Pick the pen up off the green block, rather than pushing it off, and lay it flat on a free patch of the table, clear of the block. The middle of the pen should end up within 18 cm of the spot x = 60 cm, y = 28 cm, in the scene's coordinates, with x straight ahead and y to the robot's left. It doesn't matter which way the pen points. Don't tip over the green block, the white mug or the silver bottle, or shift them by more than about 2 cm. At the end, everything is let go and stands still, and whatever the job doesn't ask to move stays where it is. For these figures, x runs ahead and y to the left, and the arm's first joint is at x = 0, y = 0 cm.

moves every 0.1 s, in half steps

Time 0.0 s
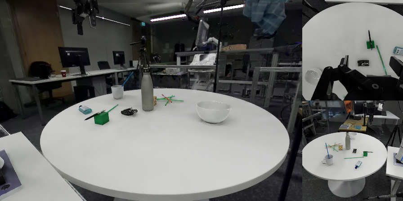C517 R435479409507598481419516556088e366407320

R496526501503498501460
R494552502505494503460
R489592504508490504460
R482620504513486506460
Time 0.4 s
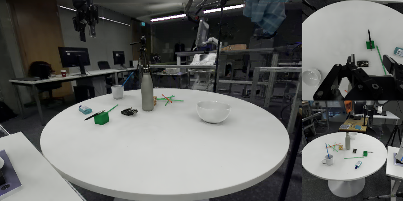C517 R434486410506598483417515554059e366407320

R478642503515484508470
R477652501516482509480
R477654499518482509490
R477656501518482509500
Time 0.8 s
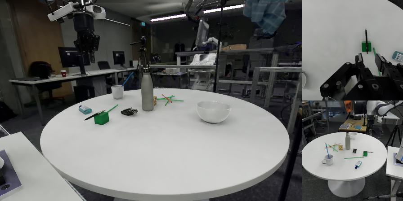C517 R432506410505599488413510549033e367406320

R480652503518482509500
R482650502516482509500
R484636503513484508500
R489626506513486506500
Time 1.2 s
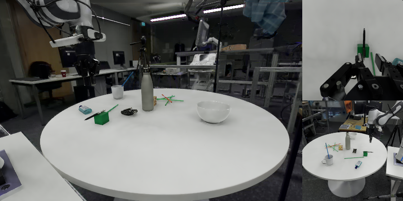C517 R430529410502600495409504542033e371406325

R492606507510490505500
R494592508508494504500
R496572508505496503500
R498556507
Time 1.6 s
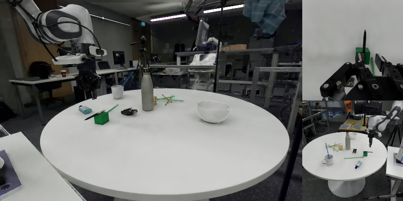C517 R429545410501600498408501539033e378406334

R498534507
R498518507
R500506506
R500500506
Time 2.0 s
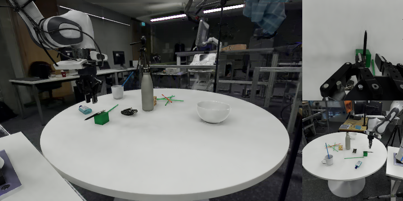C517 R429549410500600498408501539033e380406337

R500498506
R500498506
R499498504
hold
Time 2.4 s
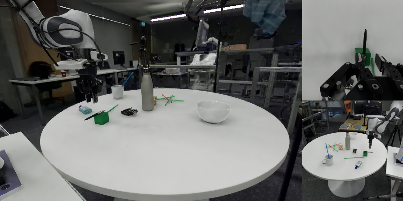C517 R429548411500600500408500538033e380406337

hold
hold
hold
R498524501
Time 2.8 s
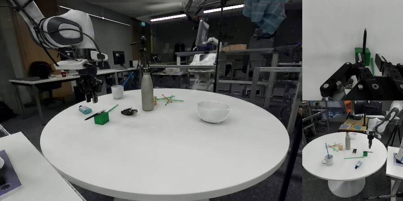C517 R429548411500600500407500538033e381406338

R498546501
R498568501
R498582501
R501580502
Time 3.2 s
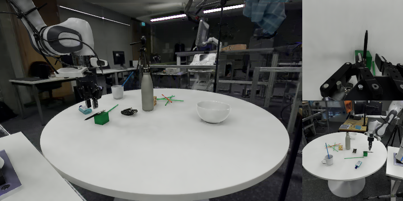C517 R429556411501600501408500538033e384407343

R501572504
R502558506
R503544508
R503528509
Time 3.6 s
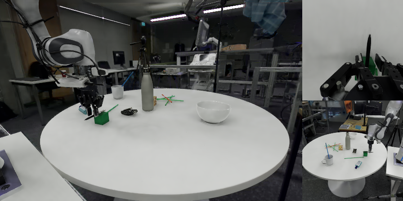C517 R428564410500600500408500538033e389409350

R504514511
R504506513
R504502513
R502502512
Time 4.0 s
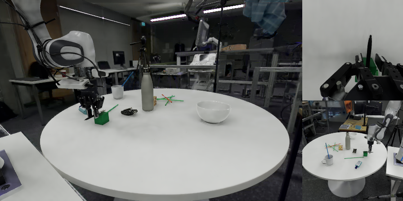C517 R428566410500600500408500538033e390410352

R502502512
R501502510
R500502506
R499502503
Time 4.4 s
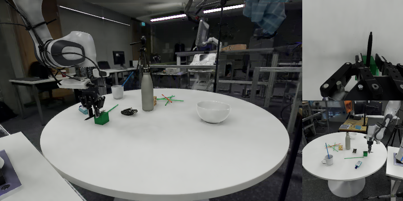C517 R429566411500600500408500538033e390410353

hold
hold
hold
hold
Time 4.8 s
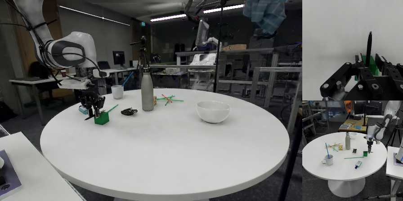C517 R429566411500600500407500538033e391410353

R499498498498500501466
R499500498498500501466
R499498498498500501470
R501498497500500500480
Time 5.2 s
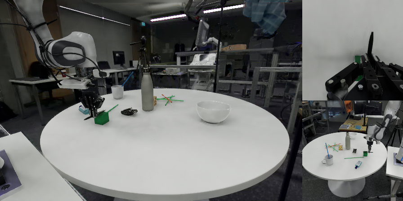C517 R429566411500600500407500538010e391410353

R501498497500500500490
R502498499500500500492
R502494499500500500492
R502490499500500500492
R501468497
R501448497
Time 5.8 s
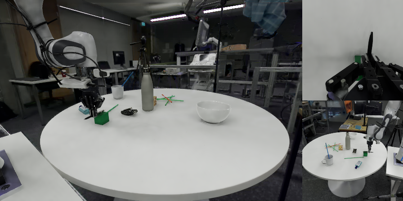C517 R429565411499600499407500538009e390410352

R501420497
R501398497
R501402496
R501414491
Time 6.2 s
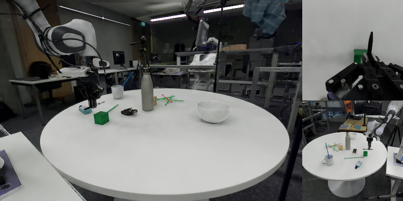C517 R429555412498600499407499538009e385407344

R501444489
R500470487
R500490487
R500498487
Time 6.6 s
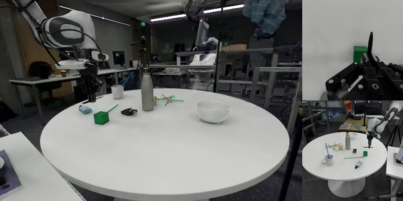C517 R429548413499600500407499538009e381406338

R500500487
R500500487
R501500489
R501498491
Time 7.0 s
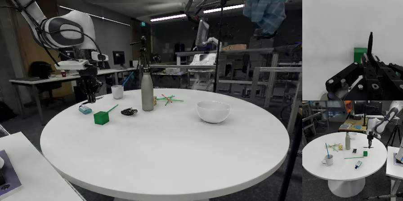C517 R429549412499600499407499538009e381406338

R501496496
hold
hold
hold
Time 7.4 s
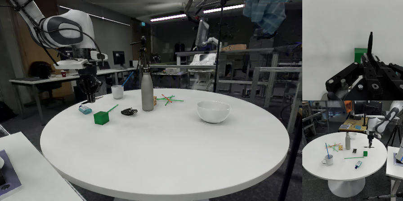C517 R429548411499600499407500538009e380406337

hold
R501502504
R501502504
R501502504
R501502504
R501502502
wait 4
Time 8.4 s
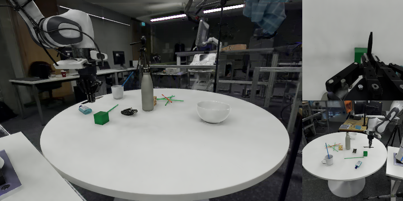C517 R429548411500600500407500538009e380406337

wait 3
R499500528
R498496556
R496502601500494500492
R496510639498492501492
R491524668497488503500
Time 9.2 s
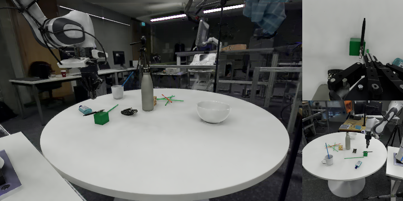C517 R427547423502600502406501535000e383407343

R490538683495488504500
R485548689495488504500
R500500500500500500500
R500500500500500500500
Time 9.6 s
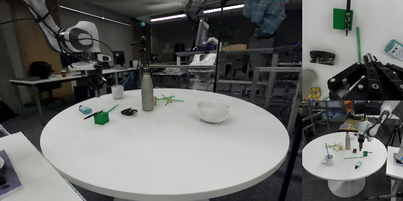C517 R425551443501600502405501531000e389411357

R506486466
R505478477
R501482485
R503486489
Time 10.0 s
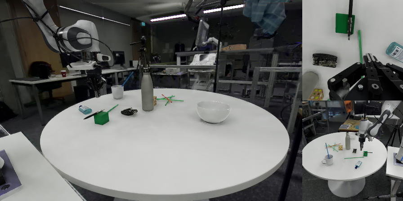C517 R425550441502600503405501532000e388410355

R503490489
R503490491
R503492491
R502492493
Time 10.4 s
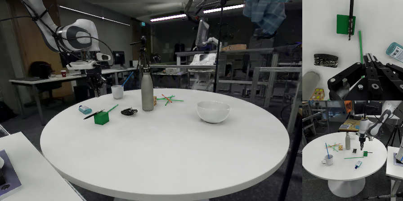C517 R425549440502600503405501532000e388410354

R501496496
hold
hold
hold
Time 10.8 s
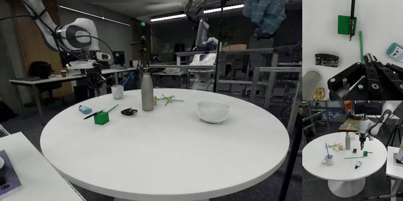C517 R426549439502600503405501531000e387410353

hold
hold
R499500471499502503534
R499498441499504503534
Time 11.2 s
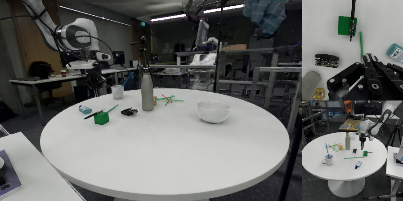C517 R426549438502600503405501531008e387409352

R499498403497508503531
R501494377499510503521
R500492374499508503511
R500492380500508500500
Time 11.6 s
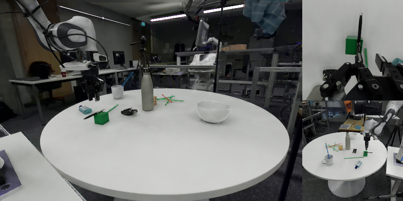C517 R426550421500600499406500535035e384407345

R499492403502508499500
R500494424504506499500
R500494456
R501494478
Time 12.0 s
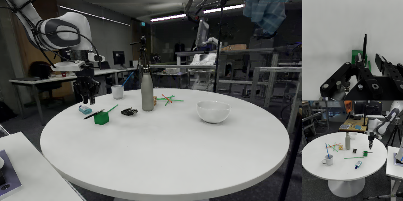C517 R426550410500600499407500537034e380406337

R503496495
R504496501
R505498503
R505498503
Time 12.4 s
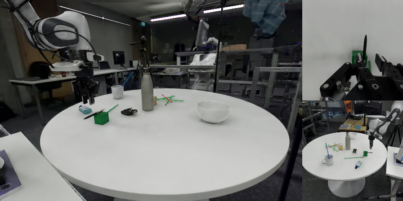C517 R426550409500600500407500537034e379406336

R504498501
hold
hold
hold
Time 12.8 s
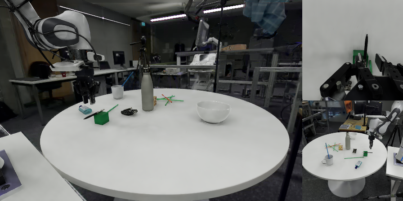C517 R426549409501600501407500538034e379406336

hold
hold
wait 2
R499520509498502501500
R497542516
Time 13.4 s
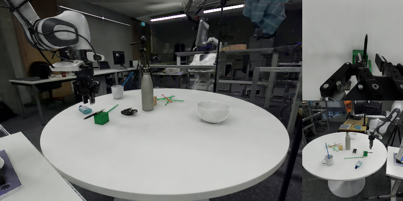C517 R426550410501600501407500537034e380406337

R498562518
R499580515495502504500
R499582511495504504500
R501578510495504504500
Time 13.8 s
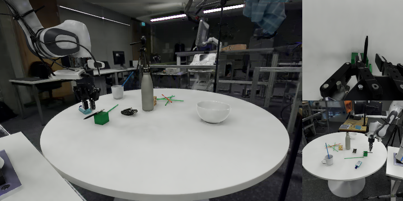C517 R425558410501600501407500537034e384407343

R503564514
R503552516
R506536517
R506524517
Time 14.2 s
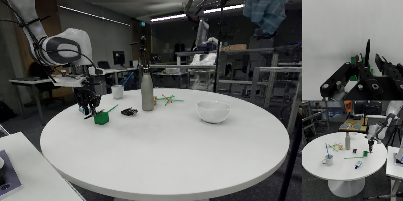C517 R425564410500600500407500537034e388409349

R505516515
R505512515
R504510513
R502510512
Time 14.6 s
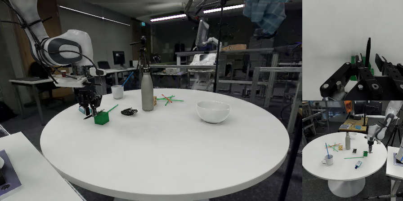C517 R426564411500600500407500538034e389409351

R501510508
R499506504
hold
hold
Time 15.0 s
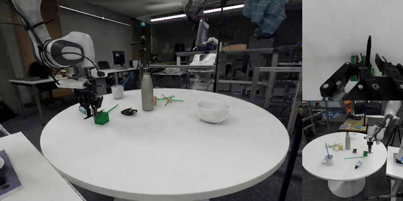C517 R426566412499600499408500538034e390410353

R497496499
R497496499
R497496499
R497496499
R499496498
R499496496
R501496496
R501496496
R501496496
R501496496
R501496496
R499498496
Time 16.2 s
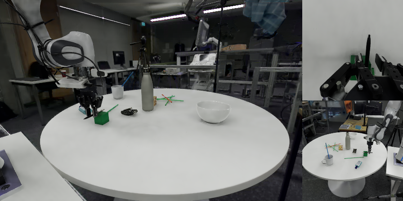C517 R426565412499600499408500538034e390410353

R498498494
R498500494
R498500494
R499500496
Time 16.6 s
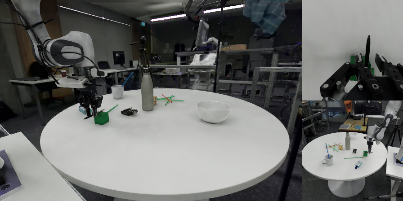C517 R426565412499600499408500538034e390410352

R501502497500500500466
R501502497500500500466
R500500500500500500470
R500500500500498500480
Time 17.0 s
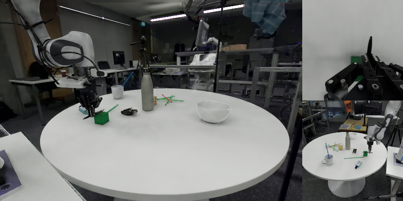C517 R426565412499600499408500538009e390410352

R501500502500498500490
R501498502500500500492
R501496502500500500492
R501492502500500500492
R500470500
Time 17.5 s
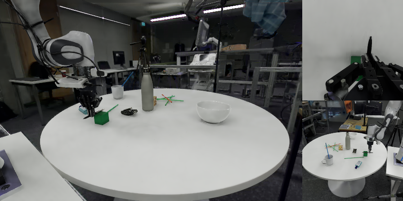C517 R426565412499600499408500538009e389409351

R500450500
R501424502
R501406502
R501410502
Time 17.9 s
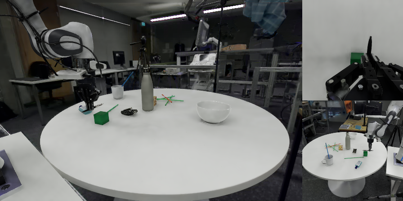C517 R426556412499600498408500538009e384407344

R503422501
R503452501
R503476501
R500494500
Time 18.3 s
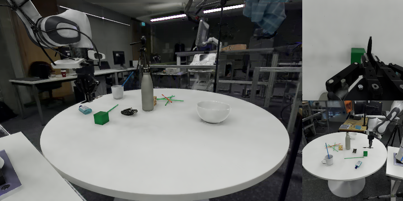C517 R426547412499600499408500538009e379406336

hold
R500504500
R501504502
R503504501
R503502501
R503502501
R503502501
R501502502
R501502502
R501502502
R501502502
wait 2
R503502503
R503500503
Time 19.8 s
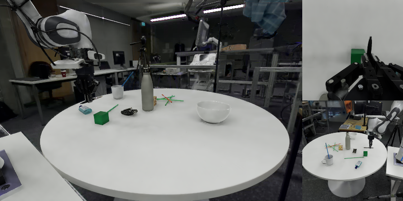C517 R426548411499600499408500538008e379406336

R503500503
R503500503
R504500505
R503500503
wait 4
R501498527
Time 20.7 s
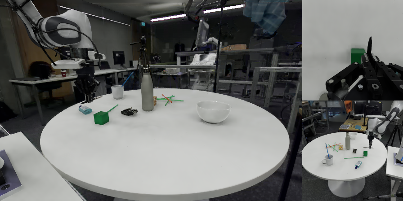C517 R426548412499600499408500538008e380406337

R499494555502498499492
R499502597500494500492
R494512633500490500492
R490526659498488501492
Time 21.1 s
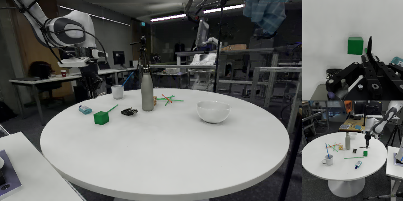C517 R427547425501600501407500536008e383407344

R487538675497488503492
R483546681495488504492
R479550682495486504492
R473550682495486504492
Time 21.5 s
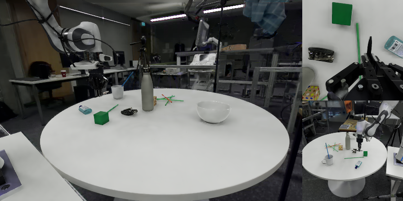C517 R424551450501600502404500529008e391414362

R466550682494486502492
R460554670494488502492
R454558659494488502492
R456572627494492502492
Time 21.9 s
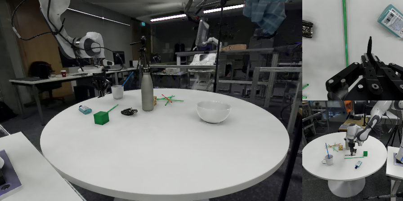C517 R419558474500600501403500523008e395425379

R460582602494496502492
R472584566
R482578542
R491560524
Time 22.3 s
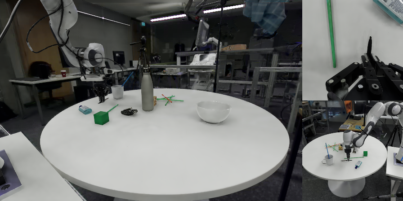C517 R415571483499600499402499522008e397435389

R497544516
R498526513
R497518511
R495510510
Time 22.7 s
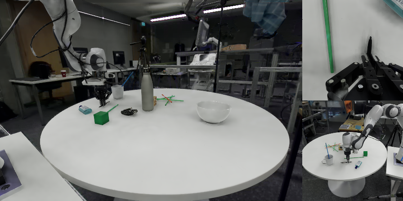C517 R415576483499600498402499522008e398439392

R495508510
R495504510
R494500508
R494498508
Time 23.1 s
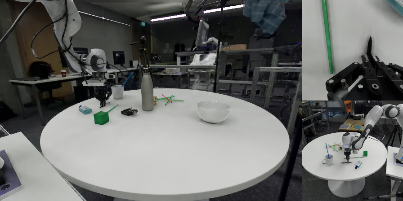C517 R415577484499600498402499522008e398440393

R494498508
R494498508
R496498506
R497500503
hold
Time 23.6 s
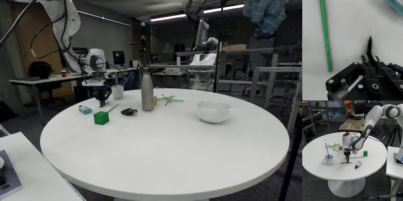C517 R414577485500600499402500522008e397440393

hold
R502500499500500500532
R502498499500500500532
R500498500500500500530
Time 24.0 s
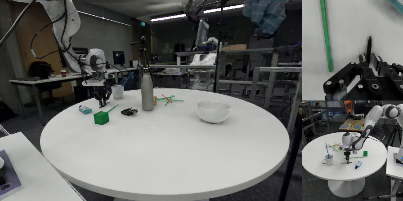C517 R415577485500600499402500522024e397440393

R499496498500500500521
R499482498500500500511
R499470498
R499436498
